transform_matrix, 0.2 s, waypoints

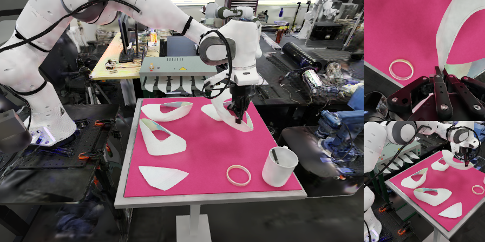R 767 -95 157, 10 -14 -99, 72 69 -3, 6. Camera 531 -680 632, 2 78 -63, 100 -4 0
matrix: -0.684 0.723 0.098 0.767 0.710 0.690 -0.141 -0.095 -0.169 -0.027 -0.985 0.157; gripper: 0.006

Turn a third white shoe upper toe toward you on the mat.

matrix: -0.827 0.535 0.169 0.786 0.525 0.845 -0.103 -0.105 -0.198 0.004 -0.980 0.153; gripper: 0.000
